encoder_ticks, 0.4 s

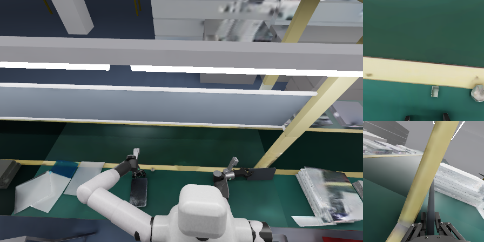R joints 9 -10 5 -67 -17 9 -80, 413 -416 83, 19 -98 1, -91 -17 38, 15. L joints 76 115 -39 -92 -136 41 30, 369 402 15, 3 1 -100, 13 -99 0, 60. Camera -80 79 1245, 63 2 -78, 4 -100 0
2154,1930,2105,1286,1853,2151,1140,15,2914,3356,1599,1002,496,2516,2393,60

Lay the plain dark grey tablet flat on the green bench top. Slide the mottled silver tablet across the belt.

2129,1926,2104,1254,1854,2153,1144,0,2893,3302,1611,936,511,2505,2426,60
